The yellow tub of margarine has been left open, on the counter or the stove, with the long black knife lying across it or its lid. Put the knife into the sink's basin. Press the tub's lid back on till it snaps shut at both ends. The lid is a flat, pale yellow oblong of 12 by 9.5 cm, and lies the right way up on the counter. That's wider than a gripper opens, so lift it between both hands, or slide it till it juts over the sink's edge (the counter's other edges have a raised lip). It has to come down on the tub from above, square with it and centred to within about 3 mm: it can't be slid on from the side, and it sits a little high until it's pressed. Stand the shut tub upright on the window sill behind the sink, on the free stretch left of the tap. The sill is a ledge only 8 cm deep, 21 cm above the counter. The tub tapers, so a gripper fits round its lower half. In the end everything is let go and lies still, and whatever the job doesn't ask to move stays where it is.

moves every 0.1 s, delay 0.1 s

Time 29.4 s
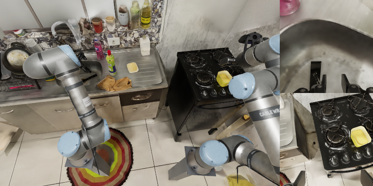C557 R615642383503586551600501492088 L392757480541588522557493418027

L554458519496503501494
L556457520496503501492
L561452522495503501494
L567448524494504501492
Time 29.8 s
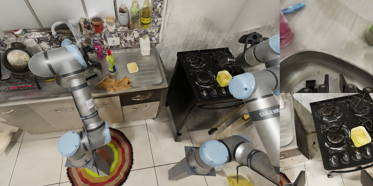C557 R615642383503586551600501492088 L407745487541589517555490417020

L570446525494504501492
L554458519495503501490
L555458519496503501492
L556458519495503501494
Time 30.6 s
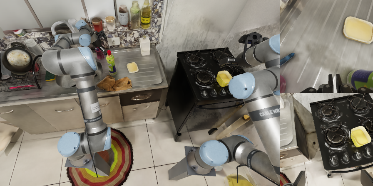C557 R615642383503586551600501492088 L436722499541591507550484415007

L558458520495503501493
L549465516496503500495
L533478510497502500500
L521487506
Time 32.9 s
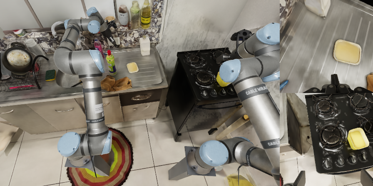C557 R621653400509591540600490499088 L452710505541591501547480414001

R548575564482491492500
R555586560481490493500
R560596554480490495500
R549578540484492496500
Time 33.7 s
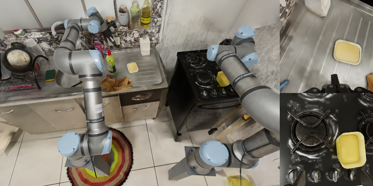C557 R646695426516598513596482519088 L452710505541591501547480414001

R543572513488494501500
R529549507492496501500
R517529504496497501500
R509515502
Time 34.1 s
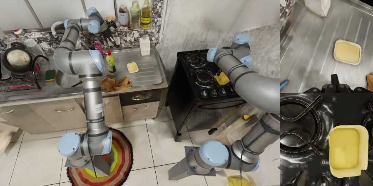C557 R655711429515599505595484526088 L452710505541591501547480414001

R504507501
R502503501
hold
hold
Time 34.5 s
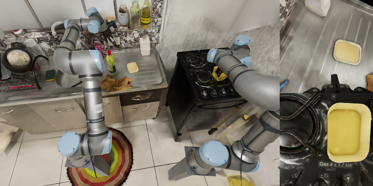C557 R656713429515599504595485527088 L452710505541591501547480414001

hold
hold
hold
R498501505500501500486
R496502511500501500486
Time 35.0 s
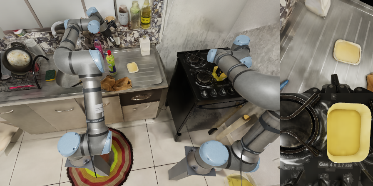C557 R657713429515599504595485527088 L452710505541591501547480414001

R494503515500501500486
R492503519
R491504521500500500466
R491504522500500500475
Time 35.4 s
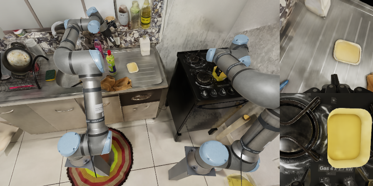C557 R655714432515599504595485526074 L452710505541591501547480414001

R491504523500500500474
R492504522500500500474
R493503517499500500482
R495505515499501499483
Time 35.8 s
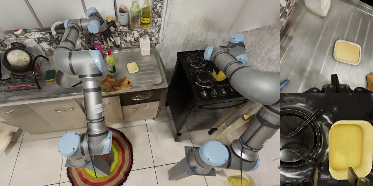C557 R653715438514599504595485526048 L452710505541591501547480414001

R495506513500501499486
R496508512500501499487
R496509512500500500487
R497508511500500500492
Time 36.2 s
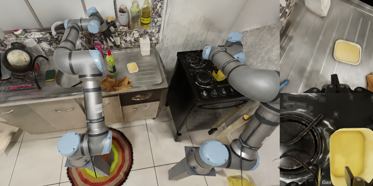C557 R652716441515599504595484525034 L452710505541591501547480414001

R498508509
R498509507
R499509505
R499509504
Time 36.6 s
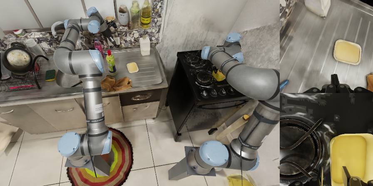C557 R652719443515599504595485525035 L452710505541591501547480414001

R500508503
R500508502
R500507502
R499506501
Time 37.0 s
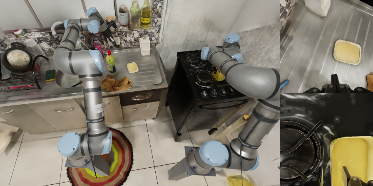C557 R652720444515599504595485525035 L452710505541591501547480414001

R500505500
R500505500
R500505500
R500505500
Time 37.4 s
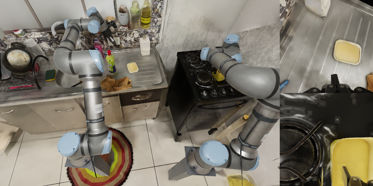C557 R652721444515599504595485525035 L452710505541591501547480414001

R500505500
R500505499
R500505499
R500505499
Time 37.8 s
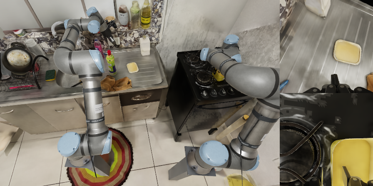C557 R652722444515599504595485525035 L452710505541591501547480414001

R500505499
R501505499
R501505500
R501505500
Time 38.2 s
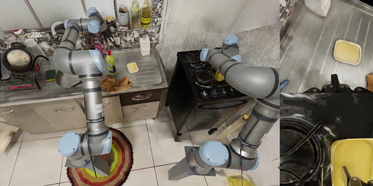C557 R652723444515599504595485525035 L452710505541591501547480414001

R500504500
R500503499
R500502499
R500502499
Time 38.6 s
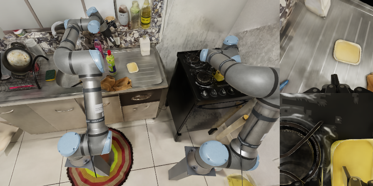C557 R652724444515599504595485525035 L452710505541591501547480414001

hold
hold
hold
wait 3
R500500500500500500466
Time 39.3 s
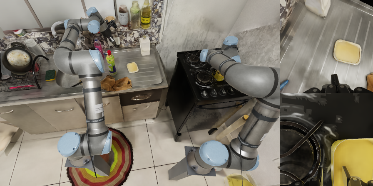C557 R652725444515599504595485525035 L452710505541591501547480414001

R500499500500500500466
R500500500500500500466
hold
R500500500500500500473
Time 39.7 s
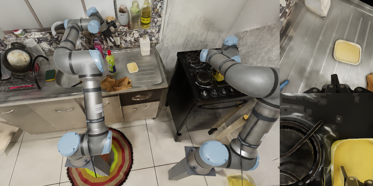C557 R652725444515599504595485525013 L452710505541591501547480414001

R500500500500500500488
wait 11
R500491500
R500483500
R498464502
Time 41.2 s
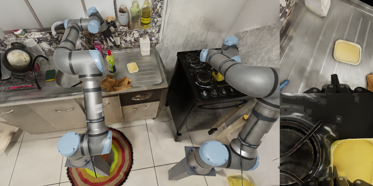C557 R652724444515599504595485525003 L452710505541591501547480414001

R496447505
R484439516
R472436526
R461437535
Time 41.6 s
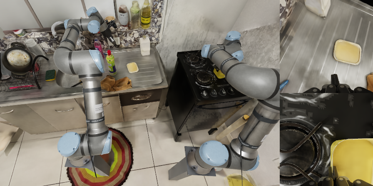C557 R650713445515599503596485525003 L452710505541591501547480414001

R453439542
R451443544
R450447545
R457456538
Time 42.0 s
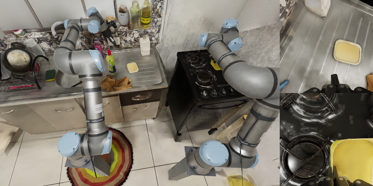C557 R641700454515599504595485525003 L452710505541591501547480414001

R463464532
R475475522
R484484514
R491491508
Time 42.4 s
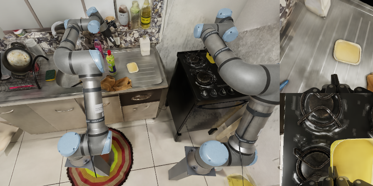C557 R631691461515599504595485525003 L452710505541591501547480414001

R495495504
R497497502
R499498501
hold
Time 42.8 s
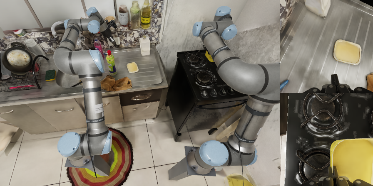C557 R629690463515599504595485525003 L452710505541591501547480414001

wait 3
R490505509500498500498
R461518533500493500498
R414538565500485500498
R419536561500486500498
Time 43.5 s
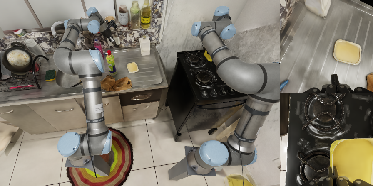C557 R625692467515599504595485528003 L452710505541591501547480414001

R373556581500480500498
R398546562500484500498
R350568574500478500498
R380555555500482500498
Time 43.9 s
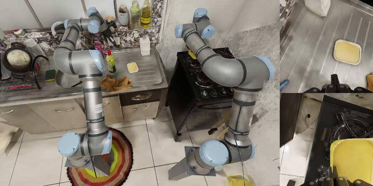C557 R598704483514599506589485542003 L452710505541591501547480414001

R408542539500487500498
R369562541500482500498
R397549530500486500498
R347574532500479500498
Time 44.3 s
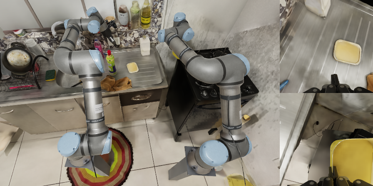C557 R573715493513599508584485553003 L452710505541591501547480414001

R378560522500483500498
R407546514500487500498
R385559508500485500498
R374566502500483500498
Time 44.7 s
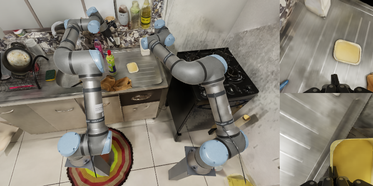C557 R541730498512599510575484565003 L452710505541591501547480414001

R392556500500486500498
R406550497500488500498
R439533497500492500498
R463520497500495500498
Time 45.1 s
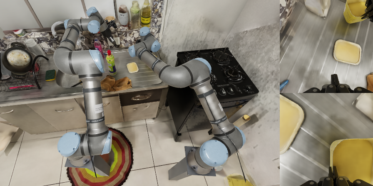C557 R518743497511599511567484572003 L452710505541591501547480414001

R480511498
R490505499
R495503500
R497501500
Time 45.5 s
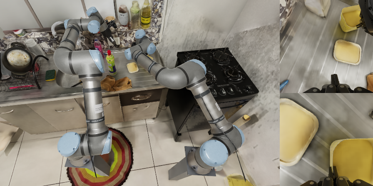C557 R511746496511599511565484574003 L452710505541591501547480414001

hold
hold
hold
hold
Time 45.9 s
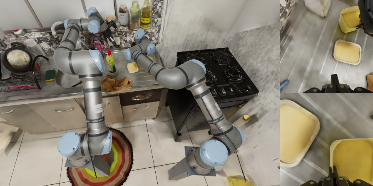C557 R510746497511599511565484575003 L452710505541591501547480414001

hold
R502501500
R503501501
R503502501
R504503502
R505503502
R505504502
R504503502
R504503502
R503502502
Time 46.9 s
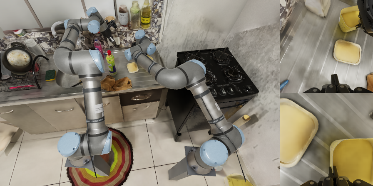C557 R511747497511599511565484575003 L452710505541591501547480414001

R503503502
R502503501
R502504501
R502505500
R502504500
R502504500
R502504499
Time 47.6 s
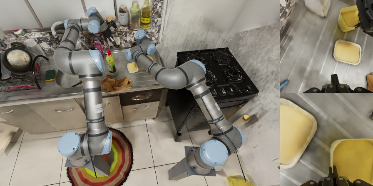C557 R511748497510599512565484575003 L452710505541591501547480414001

R502503499
R502503499
R502503499
R502503499
R502503499
R502503499500500500528
R502503499500500500528
R502503499500500500528
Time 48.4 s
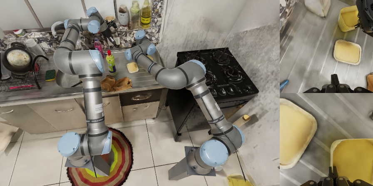C557 R511748498510599512565484575003 L452710505541591501547480414001

R502503499500500500528
R502502500500500500521
R501501500500500500506
hold
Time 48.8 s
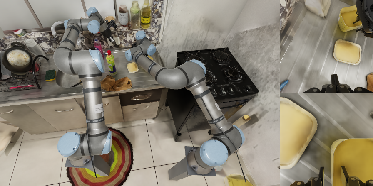C557 R512749497510599512565484575031 L452710505541591501547480414001

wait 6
R499491499
R498484498
R496470495
R494459493501499500500
R490460489504493499486
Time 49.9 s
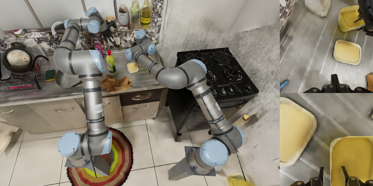C557 R512745497510599512565484575031 L452710505541591501547480414001

R488464485507487498486
R487472482510482497475
R486478481511480497475
R488484483511482497476
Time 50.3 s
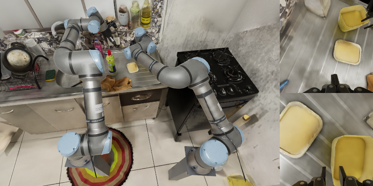C557 R510737494510598517558480579020 L452710505541591501547480414001

R490488485509485498485
R493492489506489499489
R495495493504493499495
R497498496502496500500
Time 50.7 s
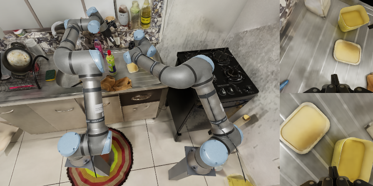C557 R507733490509596527546472584001 L452710505541591501547480414001

R498499498
R498500499
hold
hold
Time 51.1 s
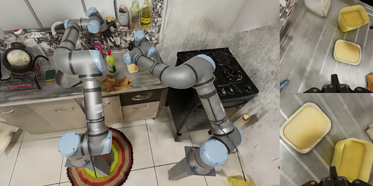C557 R507733490508596528545472585001 L452710505541591501547480414001

hold
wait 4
R500502501501499500500
R498506503502496500500
R496511507504491500500
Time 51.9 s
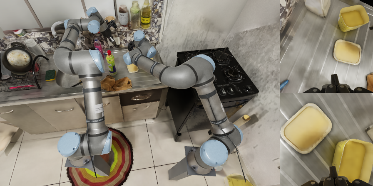C557 R506733490508596528544471585001 L452710505541591501547480414001

R493518511507485500500
R491525515510479500500
R490530517512474499500
R490532517515470499500
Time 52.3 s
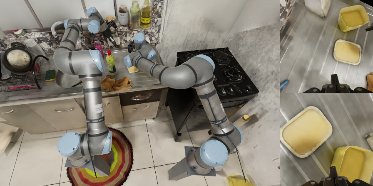C557 R504737492503594535533466588001 L452710505541591501547480414001

R491532516517468497500
R493531513519467496500
R496528510520467495500
R499524507521469494500
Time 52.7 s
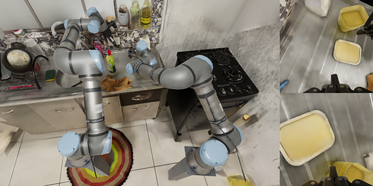C557 R502744496493588548509453588001 L452710505541591501547480414001

R501520504520471493500
R503516501519475493500
R504513499516479494500
R504509498512485495500
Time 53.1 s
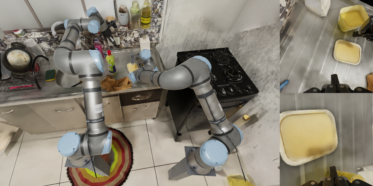C557 R501748497484579559486439578001 L452710505541591501547480414001

R503507498508490497500
R503505499504495498500
R502504499502497499500
R502503500
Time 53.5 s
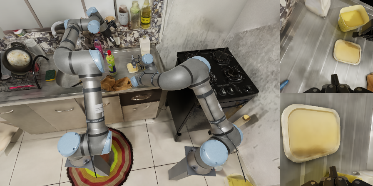C557 R502749497481576563479435573001 L452710505541591501547480414001

R502503500
R502502500
R502502500
hold
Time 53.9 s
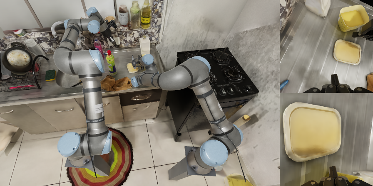C557 R502750497481575563478434572001 L452710505541591501547480414001

hold
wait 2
L511529489495505505500
L534588462483517516500
L534587463484517516500
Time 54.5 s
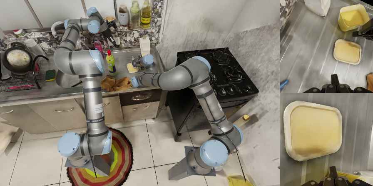C557 R502750497481576563478435572001 L453712505540592500547479414001

L548629437475528525500
L537601448480523520500
L535598445480524520500
L524568460486518514500
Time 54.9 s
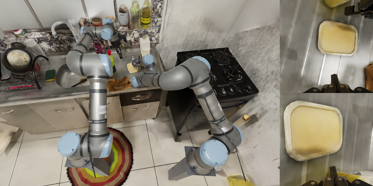C557 R502750497481576562478435573001 L464740492520595475533469411001

L515544473491512509500
L509525484495507505500
L504512492498503502500
L502506496
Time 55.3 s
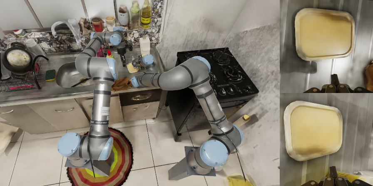C557 R502750497481576562478435573001 L468750486510593466527464410001

L501503498
L501502499
hold
hold
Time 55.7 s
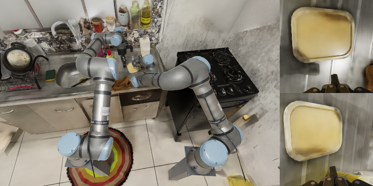C557 R502750497481576563478435572001 L468751485510593466526464410001

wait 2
R500503500 L500502501
R500506500 L501505502
R501508501 L501507502
R501511501500501500500 L502509502
R502513500 L502509502
R502512500 L502508502
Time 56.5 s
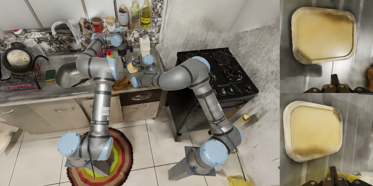C557 R502751497481575563478434572001 L468753485510593466527464410001

R501511500 L502507502
R501511500 L502506502
R500510500 L502506502
R500510499 L502506501
